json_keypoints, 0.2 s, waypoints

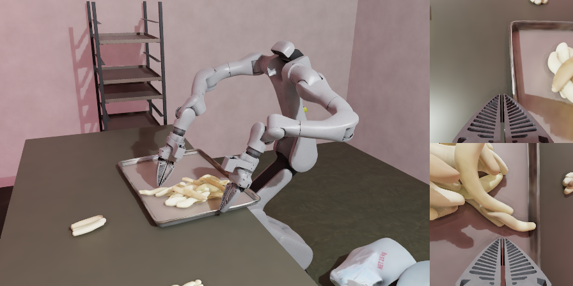R 645 66 36, 43 12 -89, 89 8 44, 4. L 460 402 48, 50 4 -87, 10 -100 1, 3. Camera 954 1695 827, -31 -89 -34, -94 33 0
{"right": {"points": [593.8, 51.3, 143.0, 634.6, 65.1, 30.4, 656.0, 67.0, 40.9]}, "left": {"points": [400.8, 396.8, 151.7, 461.6, 390.5, 47.7, 459.3, 413.7, 47.6]}}

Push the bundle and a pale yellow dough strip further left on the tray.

{"right": {"points": [584.4, 15.2, 162.5, 606.9, 31.2, 41.3, 665.5, 34.4, 70.2]}, "left": {"points": [389.7, 404.1, 169.8, 452.5, 378.6, 65.5, 446.1, 443.5, 66.3]}}
